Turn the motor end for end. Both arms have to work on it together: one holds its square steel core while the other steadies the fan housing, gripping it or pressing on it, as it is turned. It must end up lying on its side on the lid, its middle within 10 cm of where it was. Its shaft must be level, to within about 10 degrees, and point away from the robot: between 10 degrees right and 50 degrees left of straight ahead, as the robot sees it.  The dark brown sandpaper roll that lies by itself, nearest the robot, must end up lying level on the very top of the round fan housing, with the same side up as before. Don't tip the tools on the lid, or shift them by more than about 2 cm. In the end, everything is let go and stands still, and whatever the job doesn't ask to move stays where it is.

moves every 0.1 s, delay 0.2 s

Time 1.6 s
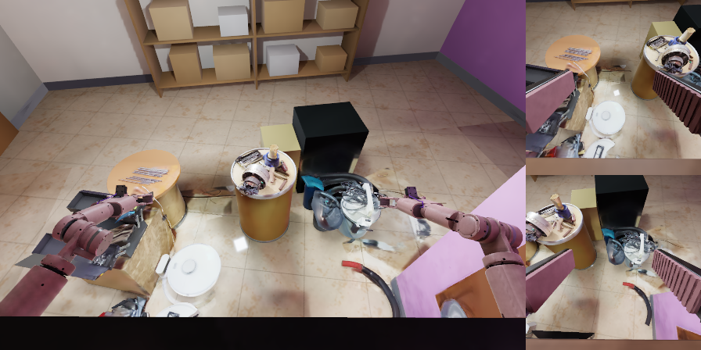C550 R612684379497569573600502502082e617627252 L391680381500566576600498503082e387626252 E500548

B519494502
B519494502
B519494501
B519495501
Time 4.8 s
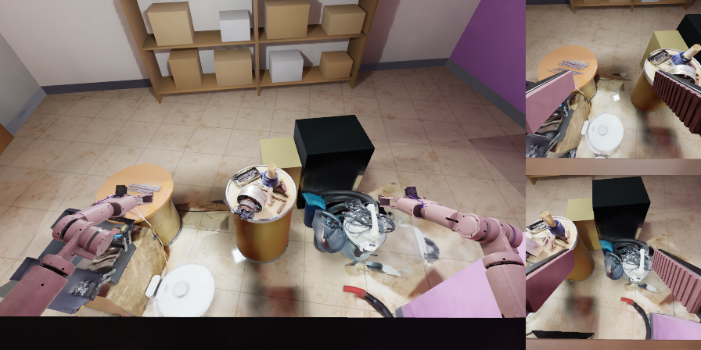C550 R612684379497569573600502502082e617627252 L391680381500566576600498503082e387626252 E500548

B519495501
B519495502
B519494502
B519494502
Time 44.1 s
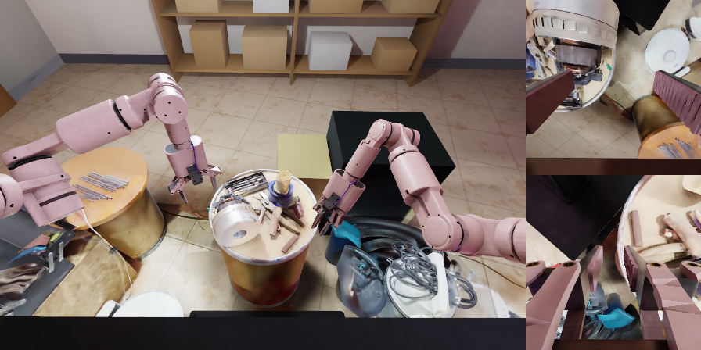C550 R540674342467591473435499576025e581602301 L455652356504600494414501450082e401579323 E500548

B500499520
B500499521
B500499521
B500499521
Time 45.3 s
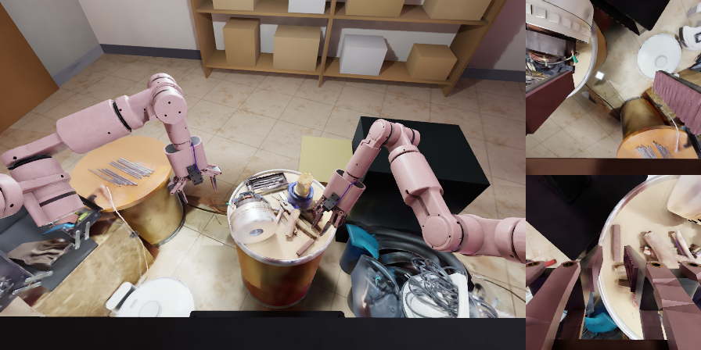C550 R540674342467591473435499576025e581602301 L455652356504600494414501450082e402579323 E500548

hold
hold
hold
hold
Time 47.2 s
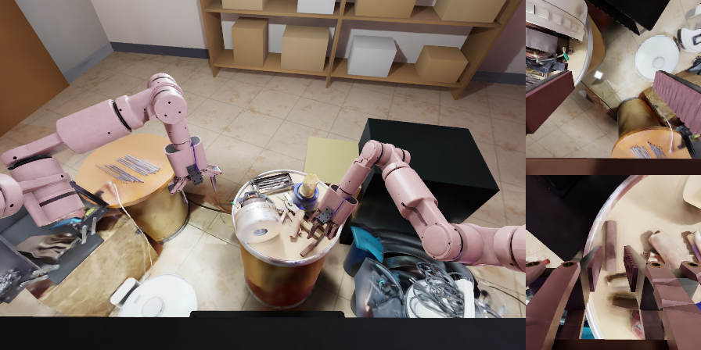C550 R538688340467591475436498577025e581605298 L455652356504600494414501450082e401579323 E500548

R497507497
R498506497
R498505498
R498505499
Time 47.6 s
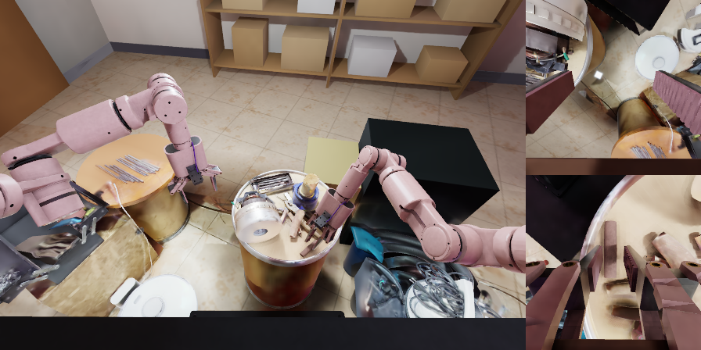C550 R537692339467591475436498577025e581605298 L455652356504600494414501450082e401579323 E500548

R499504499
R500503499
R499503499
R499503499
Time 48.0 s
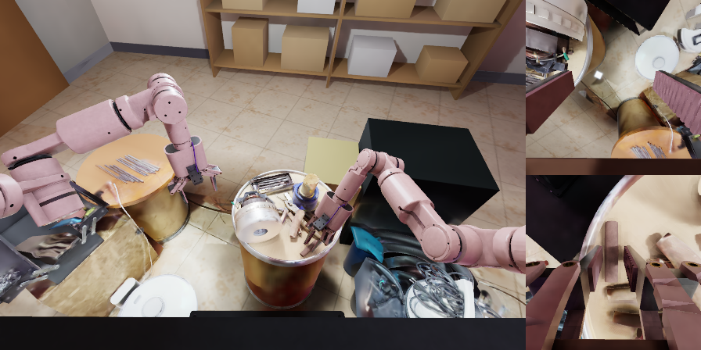C550 R536693338467591474436498577025e580605297 L455652356504600494414501450082e401579323 E500548

R500501499500500499484
R500500500500501499484
R500501501500501500489
R500501500500500500495
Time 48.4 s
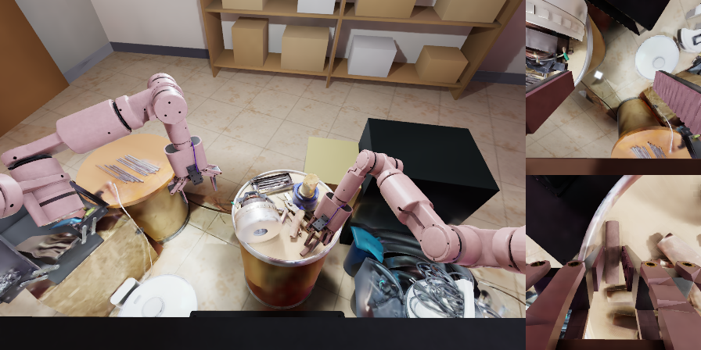C550 R536694338467591475436498577017e580605297 L455652356504600494414501450082e401579323 E500548

R500499500500500500495
R500496500500500500495
R500492500500501500504
R499489500500502500500
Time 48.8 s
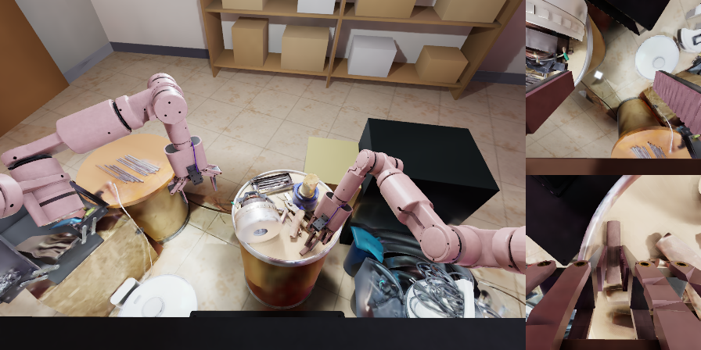C550 R536693338467591475436499577014e580605297 L455652356504600494414501450082e401579323 E500548

R499489500500503500500
R500489500
R500489500500502500500
R500488501500503500500
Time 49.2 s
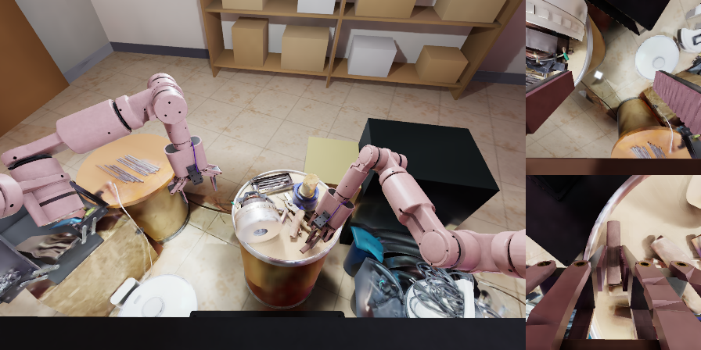C550 R536689338467591476438499579014e579606295 L455652356504600494414501450082e401579323 E500548

R500488500500503500500
R499489500500503500500
R499489500
R499488501500502500500
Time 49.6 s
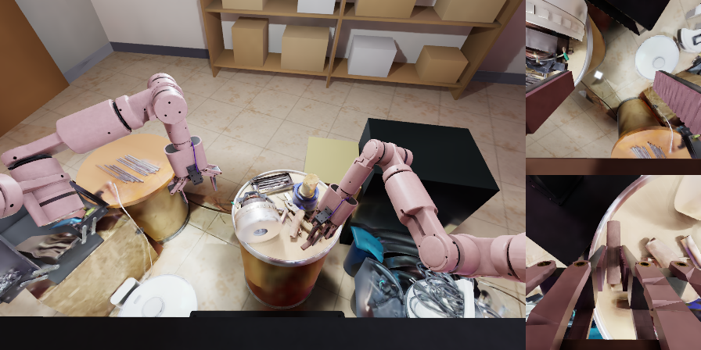C550 R536683338466591477441499581014e579607294 L455652356504600494414501450082e401579323 E500548

R500488501500503500500
R500488500500503500500
R499489500500503500500
R499488501500503500500
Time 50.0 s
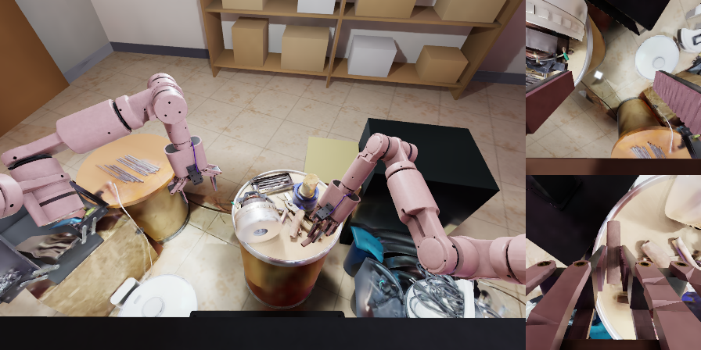C550 R536678338466591478444499583014e578607293 L455652356504600494414501450082e401579323 E500548

R499488501500503500500
R499488501
R499488501501502500500
R499489501501503500500
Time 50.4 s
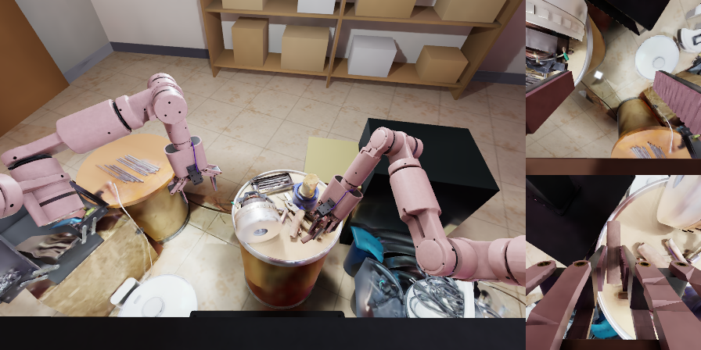C550 R536673338465591479447499585014e577607293 L455652356504600494414501450082e401579323 E500548

R499489500500503500500
R499488500500503500500
R499488501500503501500
R499488501
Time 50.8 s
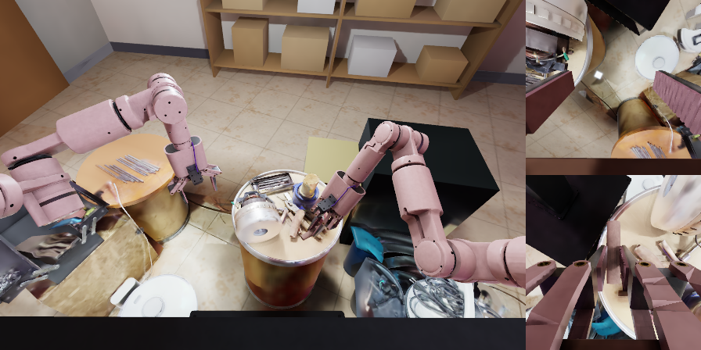C550 R535668338464591481450499587014e576607292 L455652356504600494414501450082e401579323 E500548

R498488501500502500500
R498488501500503500500
R498488501500503500500
R498488501500503500500
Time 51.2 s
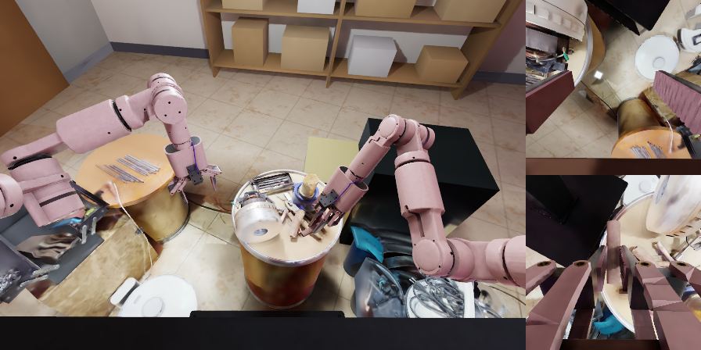C550 R535663338462591482453499588014e575606292 L455652356504600494414501450082e401579323 E500548

R497488501500503500500
R497489501
R498494501
hold
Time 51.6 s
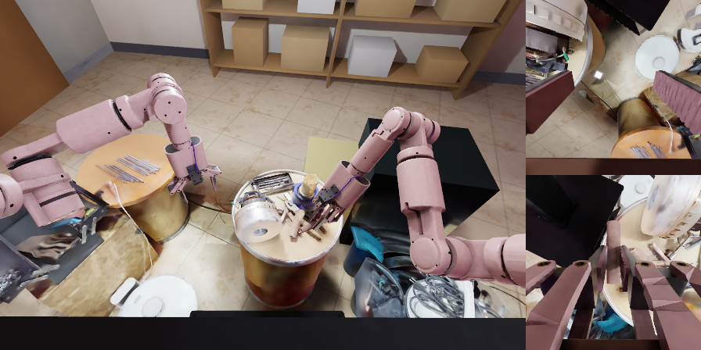C550 R534657338462591483457499590014e574605293 L455652356504600494414501450082e401579323 E500548

hold
hold
R495500503500502500500e498499500
R481499509500505500500e493493503
R463497516500507500500e487486507
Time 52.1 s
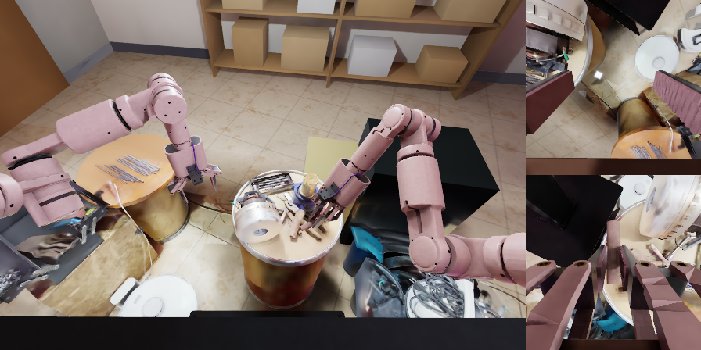C550 R533656338462591483458499591014e573604293 L455652356504600494414501450082e401579323 E500548

R450495518500508501500e483480509
R442493517500509501500e481477508
R441493513500510500500e481476508
R447493508500509500500e483477506
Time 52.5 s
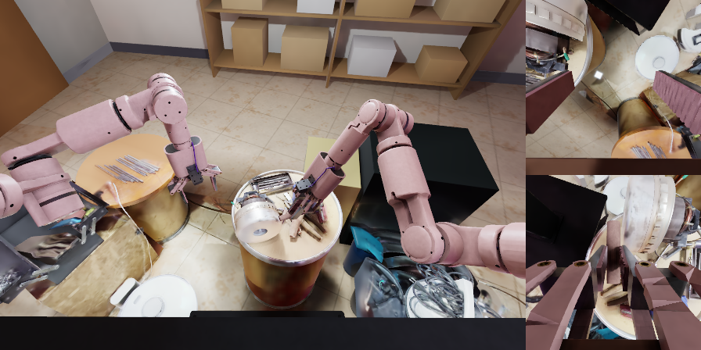C550 R517655345459590488470499595014e568598296 L455652356504600494414501450082e401579323 E500548

R459495504500507500500e486482504
R475497502500504500500e492488502
R490499500e497495501
hold
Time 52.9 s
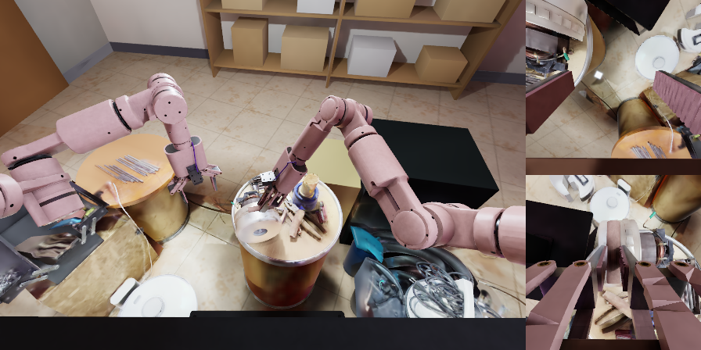C550 R497652349458590493482499598014e562590298 L455652356504600494414501450082e401579323 E500548

hold
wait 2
R501505501
R502509502
R501509501
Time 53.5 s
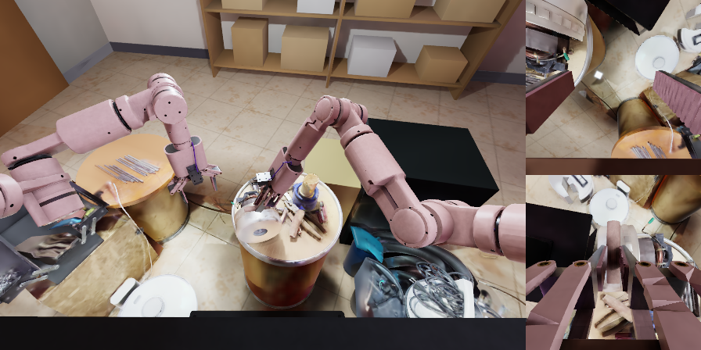C550 R496652349458590493483499598014e561589298 L455652356504600494414501450082e401579323 E500548

R501508500
R501507500
R501507500
R500505500
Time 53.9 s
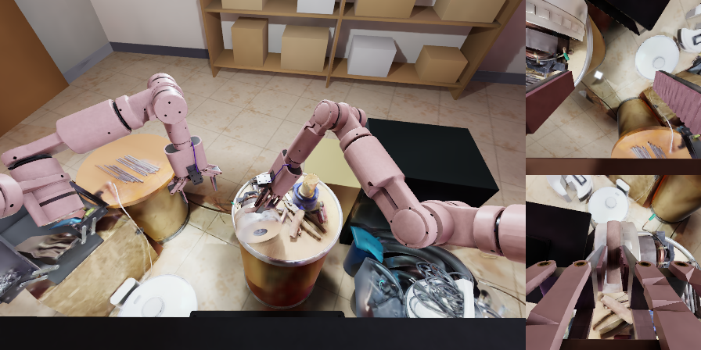C550 R496655349458591493482499598014e561589298 L455652356504600494414501450082e401579323 E500548

R500504500
hold
hold
R500500500500500500518
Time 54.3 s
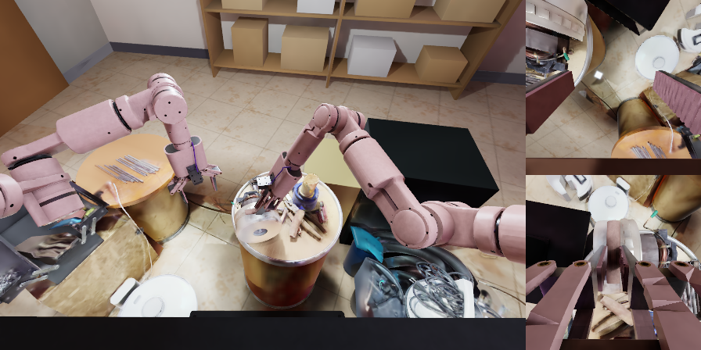C550 R496657349458591493482499598014e562590298 L455652356504600494414501450082e401579323 E500548

R500500499500500500518
R500501500500500500514
hold
hold
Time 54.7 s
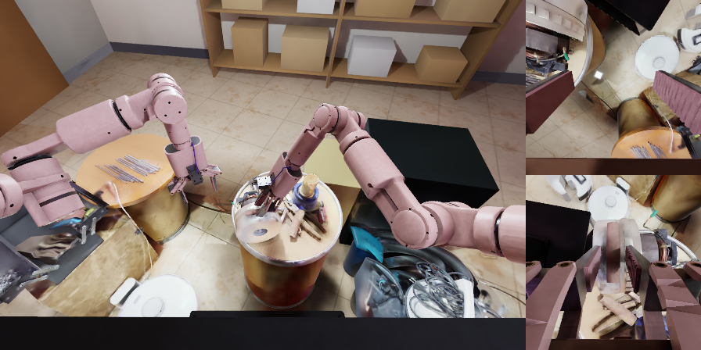C550 R496657349458591493482499598030e562590298 L455652356504600494414501450082e401579323 E500548

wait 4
R501497500
R501494500
R502493500
R504492501e506502504
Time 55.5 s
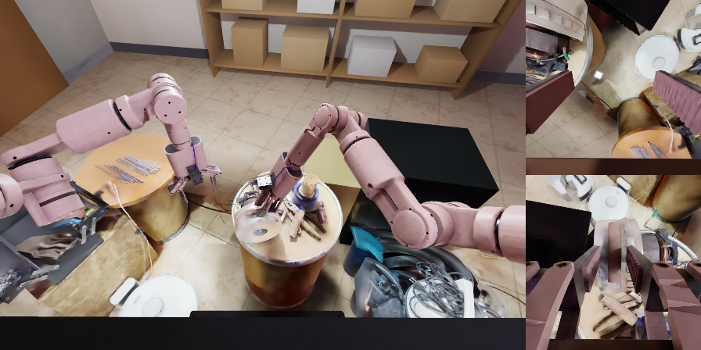C550 R496657349458591493482499598031e562590298 L455652356504600494414501450082e401579323 E500548

R505490501e507502505
R507489502
R504493502
R504493502
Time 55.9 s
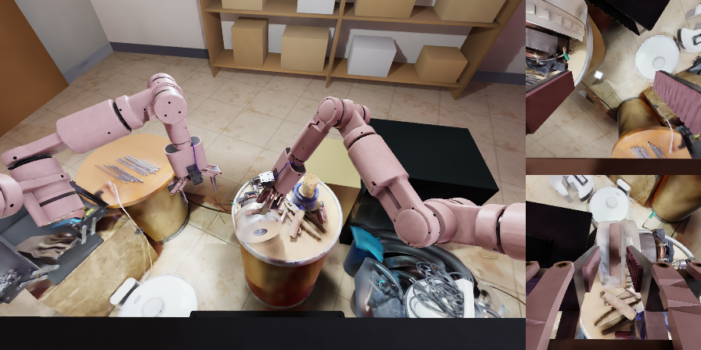C550 R498652349458590493482500598031e563590299 L455652356504600494414501450082e401579323 E500548

R505489501
R503493501
R503493501
R505490501
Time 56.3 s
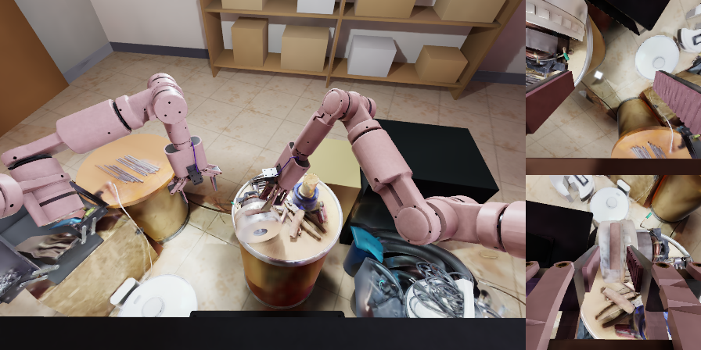C550 R500649350458591493482499598031e564590300 L455652356504600494414501450082e401579323 E500548

R503493502
R503493501
R505490501
R504493501
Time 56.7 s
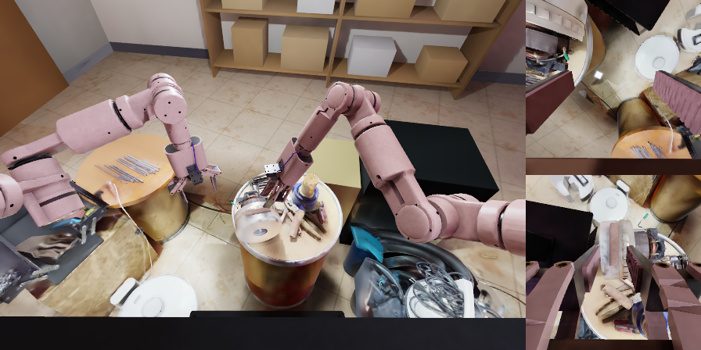C550 R501645350458591493482499598031e564589300 L455652356504600494414501450082e401579323 E500548

R501498501
hold
hold
hold
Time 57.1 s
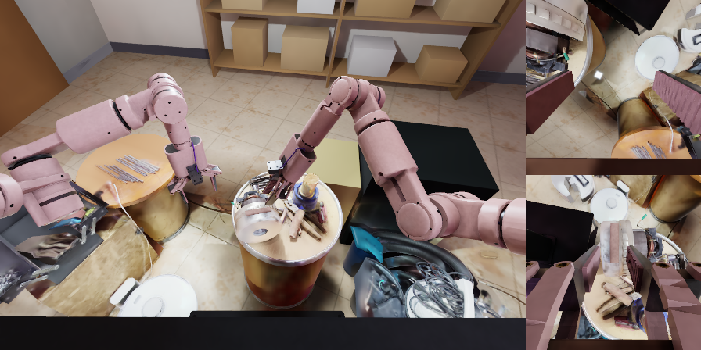C550 R502643350458591493482499598031e564589301 L455652356504600494414501450082e401579323 E500548

hold
hold
hold
hold
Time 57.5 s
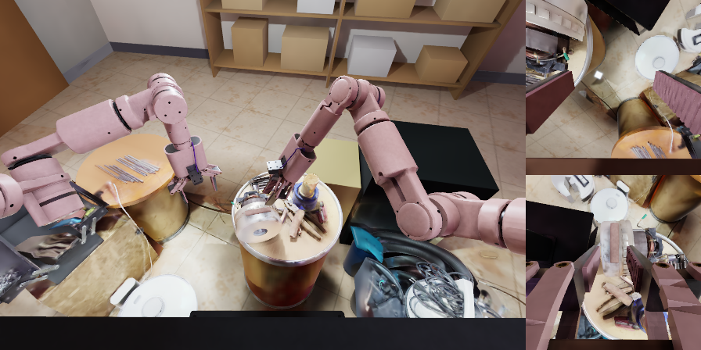C550 R502643350458591493482499598031e564589301 L455652356504600494414501450082e401579323 E500548

hold
hold
hold
hold
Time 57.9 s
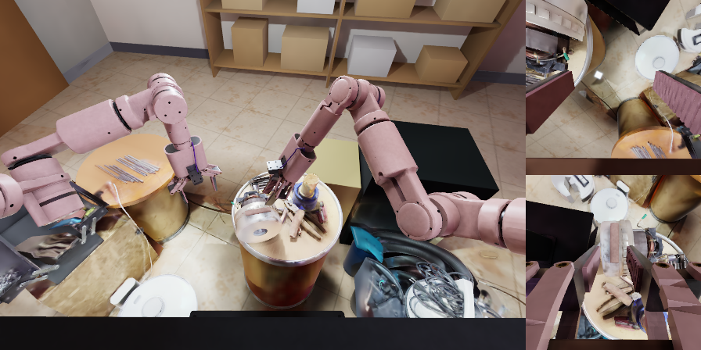C550 R502643350458591493482499598031e564589301 L455652356504600494414501450082e401579323 E500548

hold
hold
hold
hold
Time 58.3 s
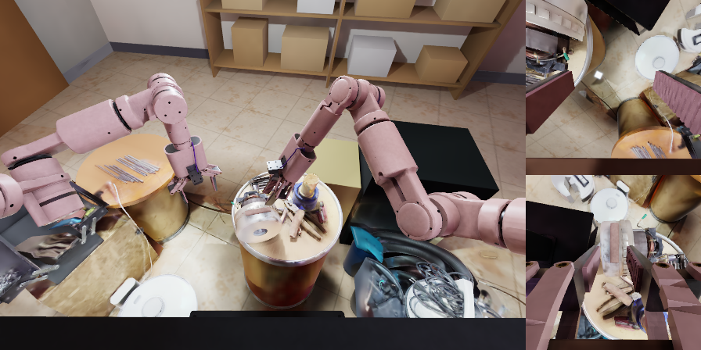C550 R502643350458591493482499598031e564589301 L455652356504600494414501450082e401579323 E500548

done
